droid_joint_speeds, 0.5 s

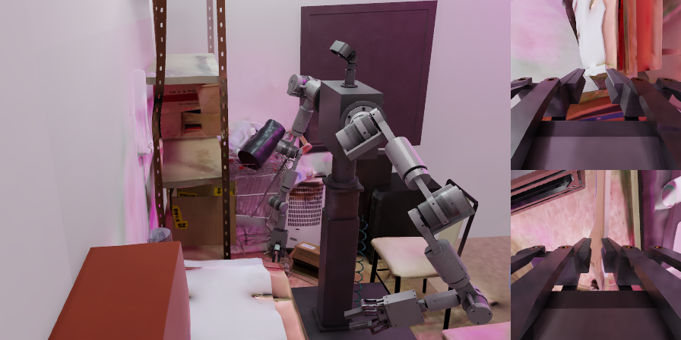R joints 107 -84 -145 -20 38 23 -34, 163 -420 -304, 10 -4 -99, 95 -31 11, 14. L joints 124 42 1 -57 92 105 -89, 106 690 164, 89 -25 -38, -36 10 -93, 31. Camera 514 1774 1060, -10 -93 -34, -99 11 0

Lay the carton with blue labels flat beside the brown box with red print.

[0.03, -0.05, -0.04, 0.14, 0.14, -0.07, -0.12, 0.80, 0.00, 0.00, 0.00, 0.00, 0.00, 0.00, 0.00, 0.57]
